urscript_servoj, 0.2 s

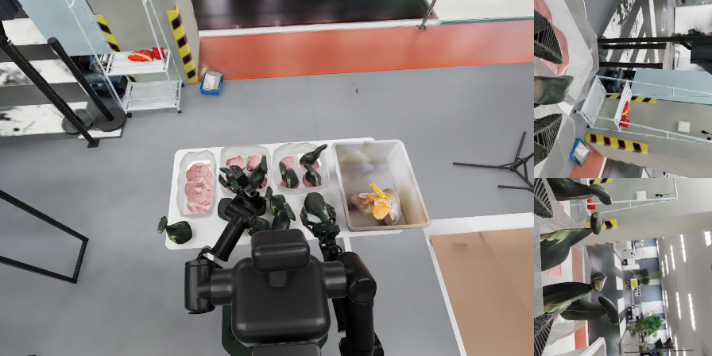R joints 40 -5 1 -128 -9 -6 6, 397 -198 193, 99 15 -2, 15 -98 -10, 95. L joints -19 11 -33 -101 32 16 77, 579 208 197, 78 58 -26, 61 -79 8, 57. Camera -132 31 1374, 49 -2 -87, -5 -100 -1
servoj([0.7000, -0.0920, 0.0090, -2.2282, -0.1593, -0.1097, 0.0969]) # right
rq_move(0) # right
servoj([-0.3295, 0.1887, -0.5749, -1.7605, 0.5582, 0.2798, 1.3425]) # left
rq_move(102) # left

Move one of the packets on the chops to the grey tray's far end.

servoj([0.6845, -0.0884, 0.0224, -2.2446, -0.1470, -0.0773, 0.0840]) # right
servoj([-0.3213, 0.1884, -0.5827, -1.8002, 0.5605, 0.3052, 1.3685]) # left
rq_move(98) # left
